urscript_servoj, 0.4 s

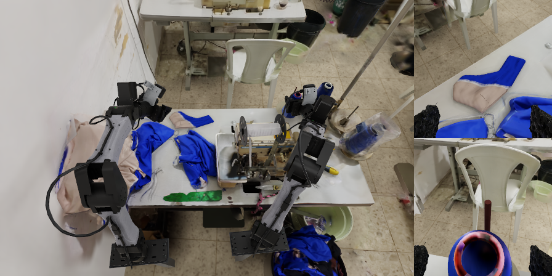R joints -35 125 86 18 -39 -12, 547 -471 162, 95 10 -29, 9 -100 -2, 81. L joints -4 108 94 -29 29 26, 508 105 225, 59 -53 -60, -67 -74 -1, 71. Camera -101 -34 946, 52 -3 -85, -9 -100 -2
servoj([-0.6081, 2.1805, 1.5008, 0.3152, -0.6799, -0.2094]) # right
rq_move(34) # right
servoj([-0.0648, 1.8868, 1.6348, -0.5074, 0.5116, 0.4451]) # left
rq_move(62) # left

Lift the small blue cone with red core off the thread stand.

servoj([-0.6077, 2.1805, 1.5008, 0.3162, -0.6797, -0.2094]) # right
rq_move(144) # right
servoj([-0.0434, 1.7518, 1.5952, -0.6416, 0.7631, 0.5593]) # left
rq_move(46) # left
